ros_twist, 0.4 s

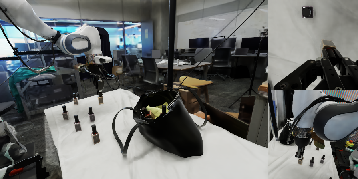R 542 248 130, 1 -3 -100, 1 100 -3, 17. Camera 322 -469 389, 50 80 -32, 84 -55 -5

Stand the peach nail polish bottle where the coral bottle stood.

twist: {linear: {x: -0.047, y: -0.138, z: 0.039}, angular: {x: -0.01, y: -0.01, z: -0.01}}
gripper: {position: 0.000}
